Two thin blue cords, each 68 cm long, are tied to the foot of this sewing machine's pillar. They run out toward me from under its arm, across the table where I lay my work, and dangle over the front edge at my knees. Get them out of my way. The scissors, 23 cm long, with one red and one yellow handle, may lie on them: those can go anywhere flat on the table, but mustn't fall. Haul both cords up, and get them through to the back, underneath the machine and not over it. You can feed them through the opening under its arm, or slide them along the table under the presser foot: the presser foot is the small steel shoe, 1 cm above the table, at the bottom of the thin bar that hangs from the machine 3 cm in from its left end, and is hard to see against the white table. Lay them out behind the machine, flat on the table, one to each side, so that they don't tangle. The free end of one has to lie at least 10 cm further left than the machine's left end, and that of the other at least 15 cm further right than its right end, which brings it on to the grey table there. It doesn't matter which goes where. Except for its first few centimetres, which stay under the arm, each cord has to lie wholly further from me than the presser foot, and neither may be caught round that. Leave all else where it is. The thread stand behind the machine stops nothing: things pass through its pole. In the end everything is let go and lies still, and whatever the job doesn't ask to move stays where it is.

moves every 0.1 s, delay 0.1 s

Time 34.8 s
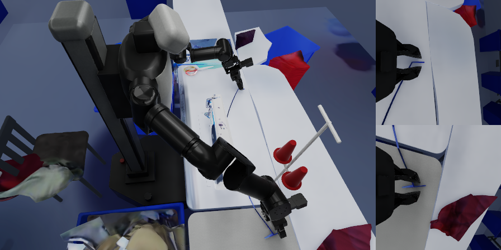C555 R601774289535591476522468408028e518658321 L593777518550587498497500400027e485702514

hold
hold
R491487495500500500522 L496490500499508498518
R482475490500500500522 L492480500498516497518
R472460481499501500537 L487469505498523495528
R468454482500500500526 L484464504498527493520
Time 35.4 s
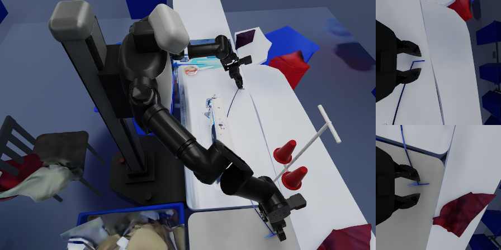C555 R596768286535591476522467408047e512652315 L591772516552584487481497402043e481699521

R469453484501500499535 L481463506499529493528
R471455485501500499524 L480464505499529494520
R480467489501500499522 L481466506499527494526
R489477494501500498513 L482468506499526494518
R494489498500500499507 L486478505499519496517
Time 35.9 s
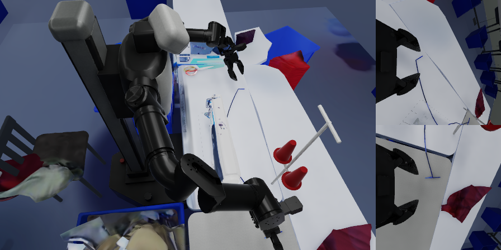C555 R582747278535590476522467408090e493642300 L582751516547575454431499427082e470686541

R497497499 L492486506500511498510
L496493503500505499505
R499501499 L499497503
R499501499
R498501499
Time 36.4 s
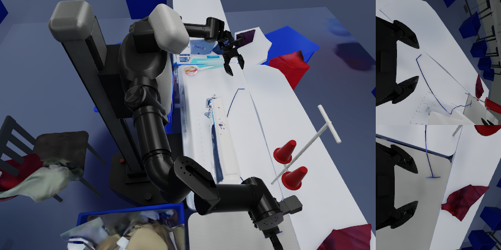C555 R581747278536590476521467408092e491642299 L580747518544574450425500434091e468682544

R499501499
hold
hold
hold
hold
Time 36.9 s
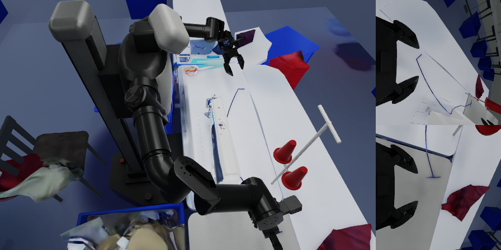C555 R581747278536590476521467408092e491642299 L580747518544575450425500434091e468682544

hold
hold
hold
hold
hold
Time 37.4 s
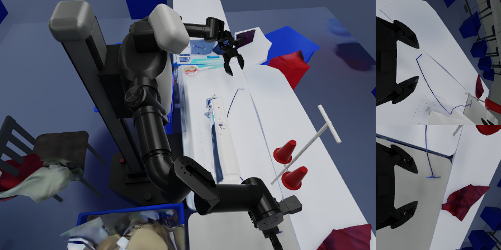C555 R581747278536590476521467408092e491642299 L580747518544575450425500434091e468682544

done
